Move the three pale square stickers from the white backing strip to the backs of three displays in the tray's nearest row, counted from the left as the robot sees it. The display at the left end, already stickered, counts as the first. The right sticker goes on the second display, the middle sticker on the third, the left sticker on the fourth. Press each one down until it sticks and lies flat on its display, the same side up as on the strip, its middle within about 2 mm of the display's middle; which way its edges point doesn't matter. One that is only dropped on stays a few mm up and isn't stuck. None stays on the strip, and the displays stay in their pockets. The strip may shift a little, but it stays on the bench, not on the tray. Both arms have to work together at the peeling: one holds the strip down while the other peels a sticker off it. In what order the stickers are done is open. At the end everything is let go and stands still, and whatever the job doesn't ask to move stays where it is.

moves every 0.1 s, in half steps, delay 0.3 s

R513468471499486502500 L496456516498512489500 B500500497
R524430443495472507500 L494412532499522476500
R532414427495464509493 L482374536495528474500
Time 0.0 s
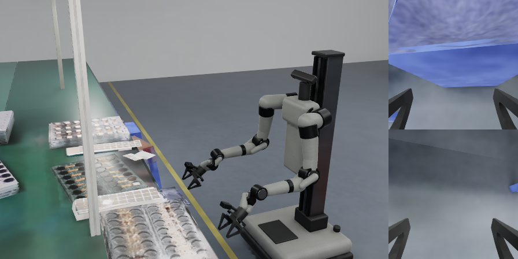C519 R484760775427567487464479591089e596706807 L528754643431562463466517593089e637705694

R536418435497466507493 L484372530495528474500
R540424436498464506492 L491386535496528473500
R538422433496464505500 L493386534494526472500
R536420434495466507494 L490380532494526472500
R535416432495464507500 L488376532496528473500
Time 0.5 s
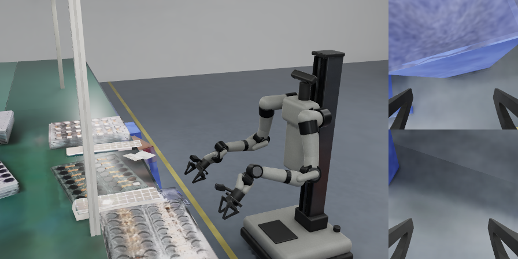C519 R490743761429562467445479581081e598704815 L527733652440576475489524597089e634695682

R534412429495464507494 L489376528495528474500
R530412432497466507500 L493378525493526474500
R534412429496464509493 L494378528494524472500
R535412430496464509500 L489372528494524472500
R535410430495464509494 L487366527495526474500
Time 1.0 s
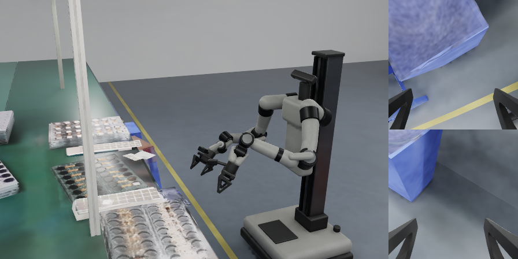C519 R499724744440558445424480562072e594699822 L525706662457589486520525595089e622667668

R534408427495464509500 L484364530494526476500
R533410429495464509494 L484362537493526478500
R536408428495464509500 L479364550493530478500e476352602
R532418437495468509493 L482412536496520488500e485410572
R527426446495472509500e460458493 L488458521498508499500
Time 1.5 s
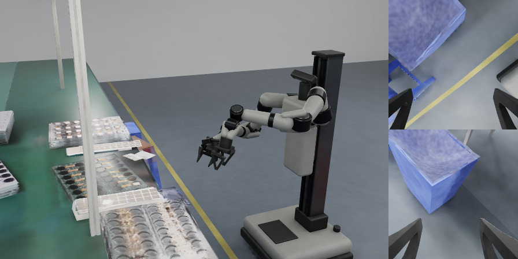C519 R508704726457553427410478537061e585692824 L525679669481598490546517587089e613625671

R526434450495476507500e462460492 L499502513
R522438453498476506500 L502514505
R522438453495476507500 L500508504
R522440453495476507500 L500506504
R517458466496484505500 L500504504
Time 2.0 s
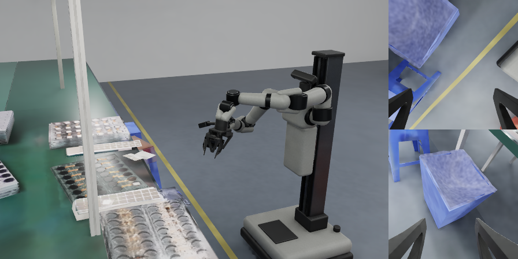C519 R516687713474549417405474515053e576683822 L522664674486599489556516581089e611608683

R514464473497488503492 L499502504
R516468474497486503492 L499502502
R517470472497486503500
R511470476497490503500
R512476481497490501500 Le501492509
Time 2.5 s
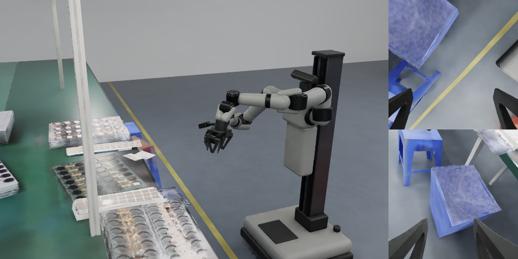C519 R520677705484547413404472502047e570678818 L522664674487599490556516581089e610608682

R510480485497492501500e490482498 Le501490509
R509482486497494503500e490482498 L499496497
R507482488499494504500 L496490499
R499484491499496504500 L498496499
R504484491497494503500
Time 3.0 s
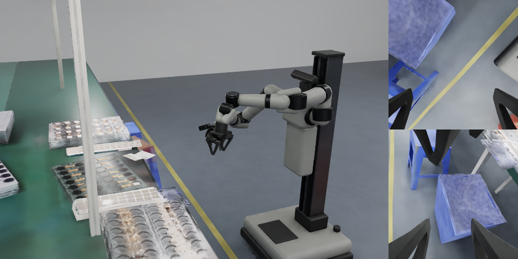C519 R523673700491546412404472495044e568675816 L523666675488599491557514581089e610608683

R507488492497494501500
R507492494
R504494495
R504496495
R504496495
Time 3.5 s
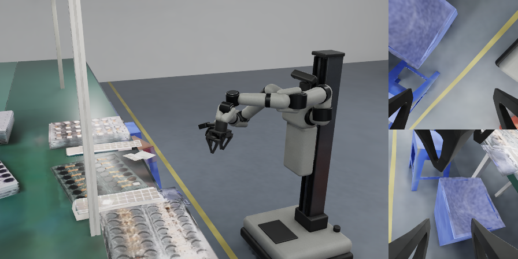C519 R522671699493545411405471493044e567673815 L523665674487599490557515581089e610607683

R505494498
R503494497
R503496499
hold
hold
hold
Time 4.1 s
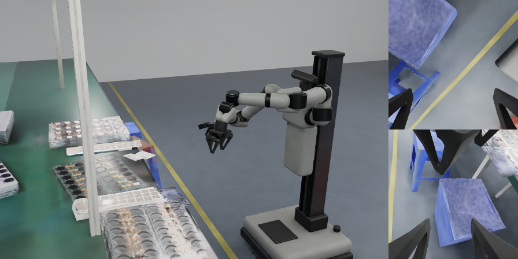C519 R523670698493545411405470492044e566672815 L522665675487599490557515581089e610607684

B504497500
B508495500
B512492500
B515490500
B516489500
B517489500
B517489499
B517489499
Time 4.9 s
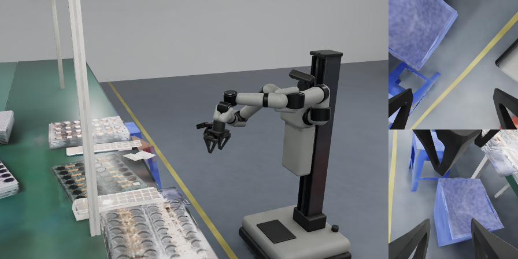C519 R520670699493545411405470492044e563672816 L520665675487599490557515581089e607607684

B517490500
B516490500
B516490499
B516489499
B517489499
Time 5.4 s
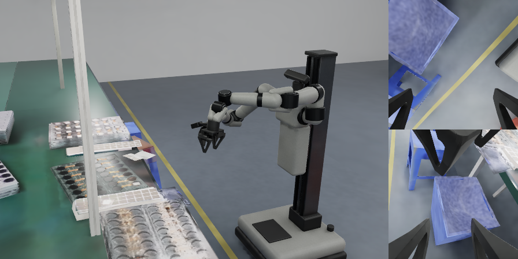C519 R514670700493545411405470492044e558672817 L514665677487599490557515581089e602607686

B517489499
B517489500
B517489499
B516489499
B516489500
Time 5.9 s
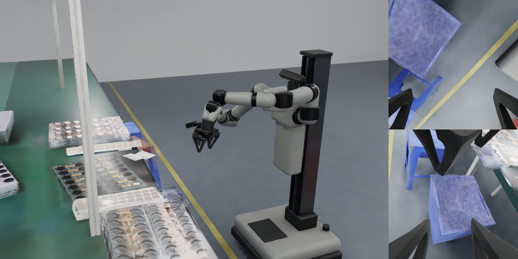C519 R508670702493545411405470492044e551672819 L507665678487599490557515581089e595607687

B516490500
B517490499
B517490499
B517489499
B517489500
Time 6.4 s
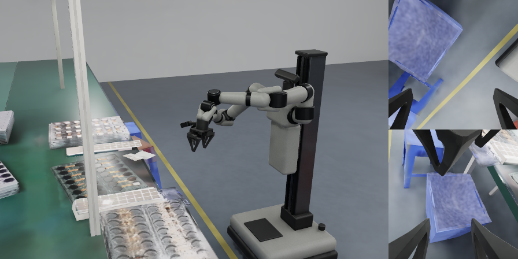C519 R502670704493545411405470492044e545672820 L501665680487599490557515581089e589607689

B516489500
B516489499
B516489499
B516489499
B517489499
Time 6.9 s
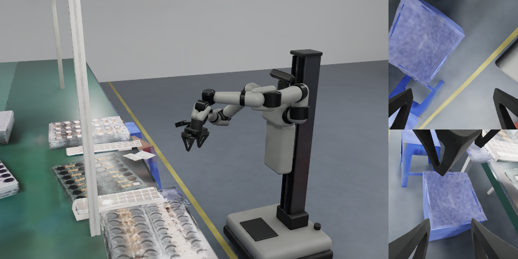C519 R495670705493545411405470493044e539672822 L495665681487599490557515581089e583607690

B517490500
B517490500
B517490499
B516489499
B516489499
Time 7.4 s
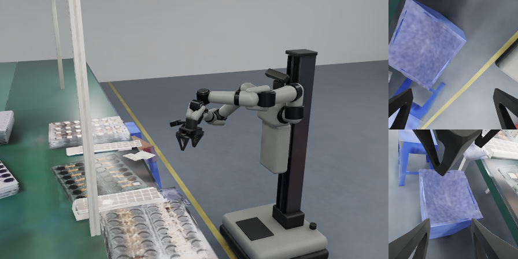C519 R489670707493545411405470493044e533672823 L489665683487599490557515581089e576607691

B516489500
B517489500
B517489499
B517489499
B517489499
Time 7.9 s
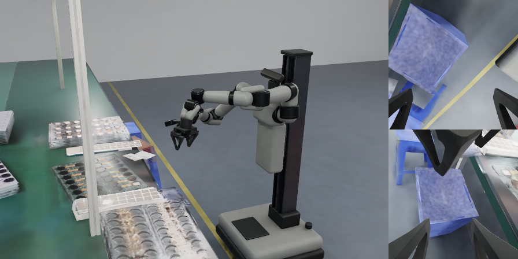C519 R483670708493545411405470493044e528672825 L483665685487599490557515580089e570607693

B517489500
B517490500
B516490499
B516490499
B516489500
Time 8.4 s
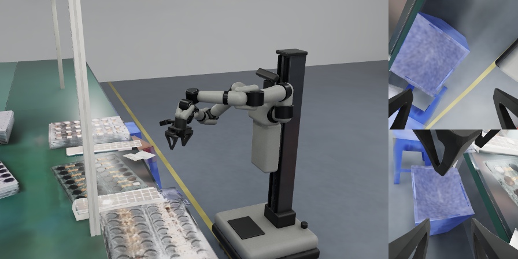C519 R477670710493545411405470493045e522672826 L477665686487599490557515580089e565607694

B516489499
B517489499
B517489500
B517489500
B517489499
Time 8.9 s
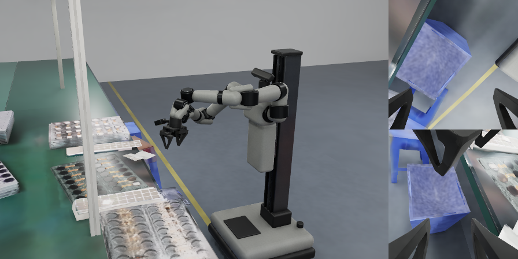C519 R471670711493545411405470493045e516672828 L470665688487599491558515580089e558607696

B516489499
B516490500
B516490499
B517490499
B517489499
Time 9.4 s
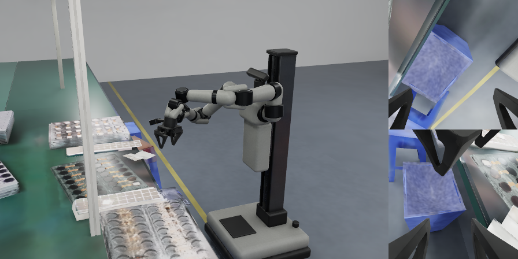C519 R465670713492545411405470493045e509672829 L464665689487599491558515580089e552607697

B517489499
B517489500
B516489500
B516489499
B516489499
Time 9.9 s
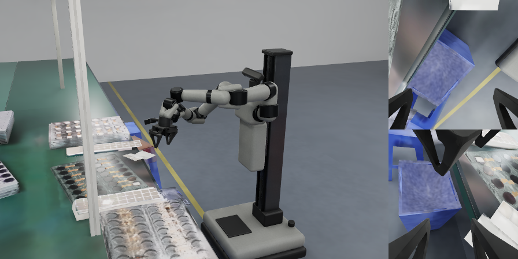C519 R458670715492545411405470493045e504672831 L458665691487599491558515580089e546607699

B517489499
B517490500
B517490500
B517490499
B516489499
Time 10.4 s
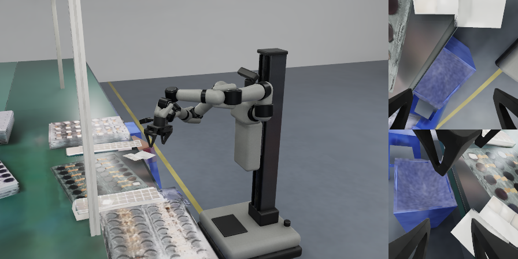C519 R452670716492545411405470493045e498672833 L452665693487599491558515580089e540607700

B516489499
B516489500
B517489500
B517489499
B517489499
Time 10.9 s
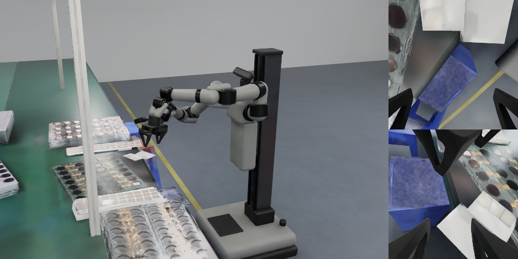C519 R446670718492545411405470494045e492672834 L445665694487599491558515580089e533607702

B517489499
B516490500
B516490500
B516490499
B517489499
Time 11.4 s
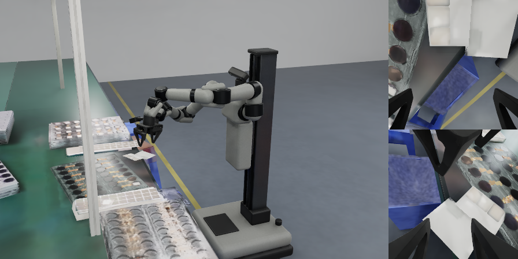C519 R440670720492545411405470494045e486672836 L439665696487599491558515580089e527607703

B517489499
B517489499
B517489500
B516489500
B516489499
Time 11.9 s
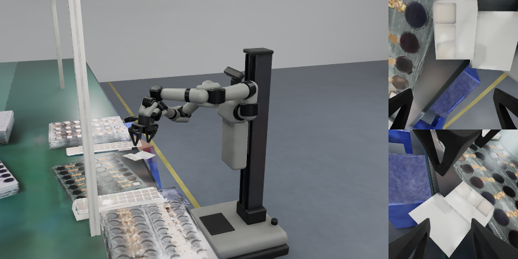C519 R434670721492545411405470494045e480672837 L433665698487599491558515580089e521607705

B516490499
B517490500
B517490500
B513492500
B508494500
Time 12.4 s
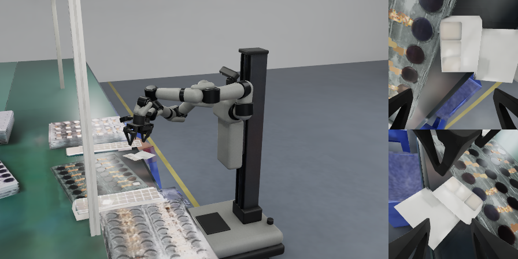C519 R428670723492545411405470494045e474672839 L427665699487599491558515580089e515607706

B504497500
hold
hold
hold
R494518476500500500471 L481522506500500500462
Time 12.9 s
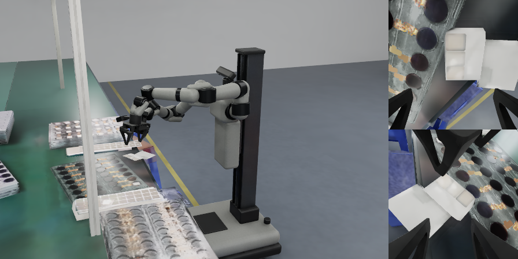C519 R424670724492545411405470494045e470673839 L423665700487599491558515580089e511608707

R490532456499500502471 L464542511500500500462
R490536450500498500483 L459552519500502500476
R491518467 L474540518
R490514473499500502487 L483528513499500502490
R492516474499500504486 L488526509499500502488
R494522476 L491524507500500500493
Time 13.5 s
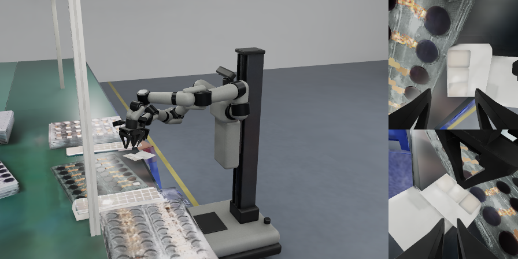C519 R423675718493545411405471493013e469674835 L418671701487599490558515580048e506611710

R492516482 L495526507
R493512485 L496518505
R495508490 L497510503
R496508494 L497510501
R494510498 L498512499
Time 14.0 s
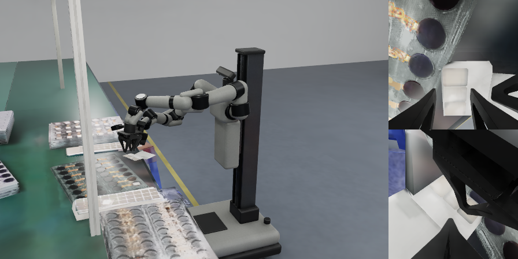C519 R422680712493545411405470492000e469675830 L415678704487599490559515579038e503615711

R496514499 L500516500
R497516497 L500516500
R497514497 L500510500
R496508499
hold
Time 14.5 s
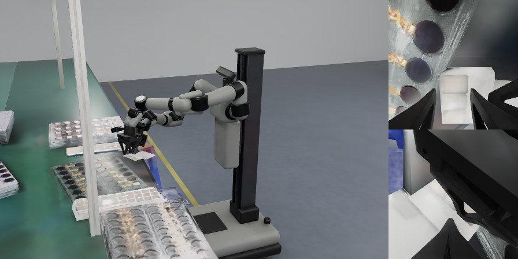C519 R421681711493544411405469492000e469675829 L415681704487599490559516579038e502617711

hold
hold
hold
hold
hold
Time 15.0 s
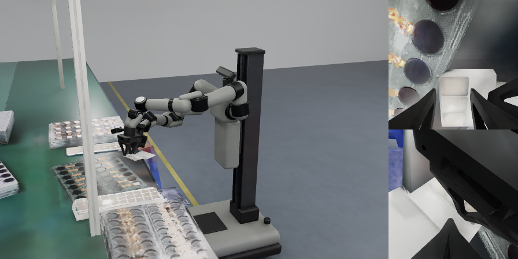C519 R421682711493545411405470492000e469676829 L415682704487599490559516580038e502618710

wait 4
R500508500 L500504500
R500516500 L499508502
R500516500 L499510502
R500510500 L500508500
R501506503 L498506499
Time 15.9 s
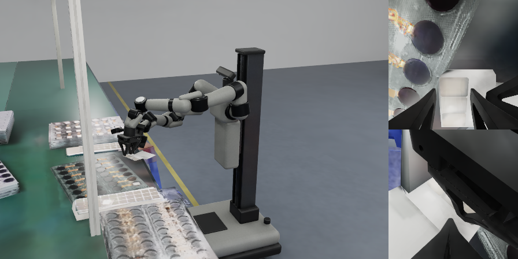C519 R421683711492544411405469493000e469676829 L415682704487599490558516580038e502618710

R501506503
R501506503 L498502499499500502482
R501506503 L499500497499500502482
R502506501 L503502499501498498491
R502504501 L502500501501500498492
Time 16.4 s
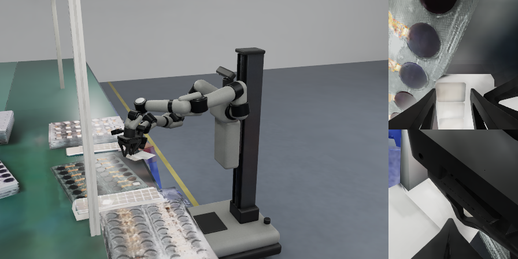C519 R421684711492544411405469493000e470677829 L415684705487599490559515579038e502619710

R502504501 L503500497501500498492
R502504501 L503502499502500501492
L503494499
L502486501
L500484500
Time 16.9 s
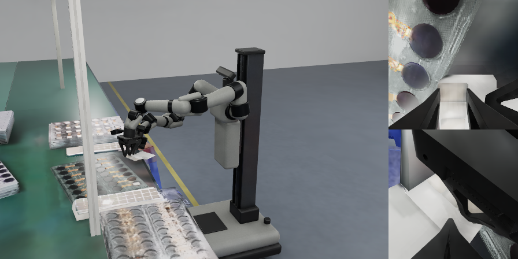C519 R421684710492544411405469493000e470677829 L414684705486598489558517579028e501619711

L500482500
L500482500e500482513
L499480497e502482513
L495480496
L495486502
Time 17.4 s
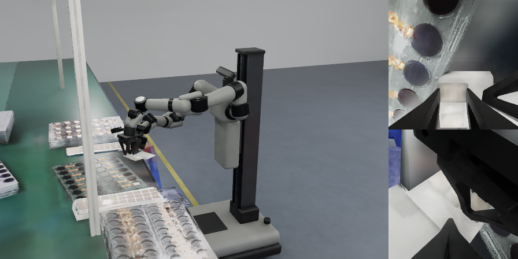C519 R421684710492544411405469493000e470677829 L415681705487599491558515580028e502618711

L497496501
hold
hold
L506496472501502498490
L512492443501502496490
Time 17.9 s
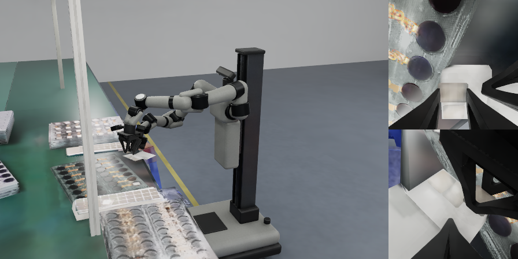C519 R421684710492544411405469493000e470677829 L415679705486599491557515580028e503615712

L516492419502498494490
L518494407502496494490
L516500419502498494490
L514502424502498494490
L517504423504498495490
L516506425504498495490
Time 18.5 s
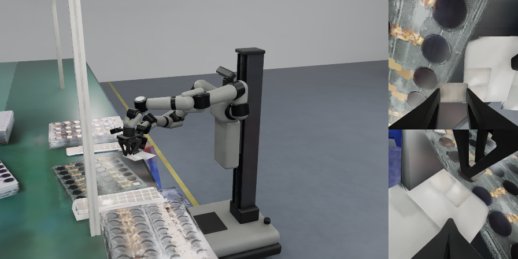C519 R421684711492544410405469493000e470677829 L417678692490599494559511580028e504614710

L516506425505500493490
L516504425505500493490
L513508434505500493490
L505508468
L507516479
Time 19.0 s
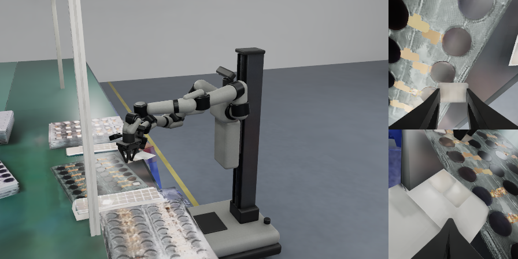C519 R421684711492544410405469493000e470677829 L421677672495600496559506581028e504616709

L504518478503504497490
L510516467
L514520471
L510522484
L506518489
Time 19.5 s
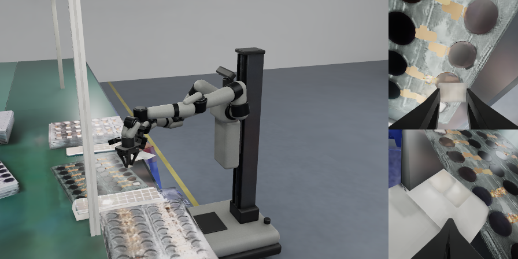C519 R421684711492544410405469493000e470677829 L423678662498600499560503580028e500619710

L506516489
L504514489
L507514487
L507516487
L507514487
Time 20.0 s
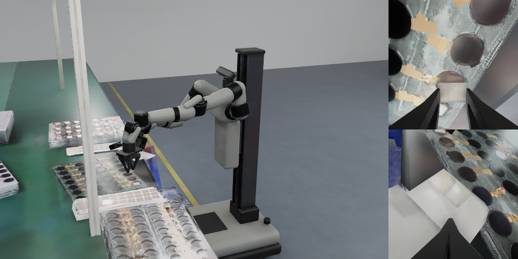C519 R421684711492544410405469493000e470677829 L424683660499600500560501580028e500621709

L506508489e494502506
L505504491e494500506
L502500494
L492496504
L493496502
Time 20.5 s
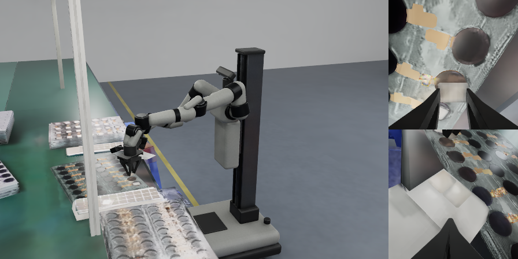C519 R421684711492544410405469493000e470677829 L426686658500600500559500581028e500622709

L493498502
L495498502
hold
hold
hold
